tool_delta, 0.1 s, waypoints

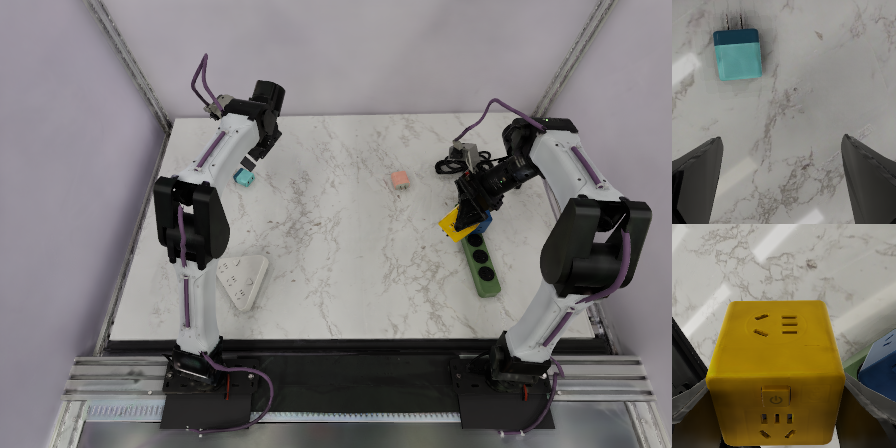R 263 713 420, -63 78 -3, 55 47 69, 60. L -227 718 626, -47 75 47, 56 -16 81, 71. Camera 855, -2 87 50, 100 3 0

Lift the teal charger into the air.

R473481483499485482459 L495471542519496506499
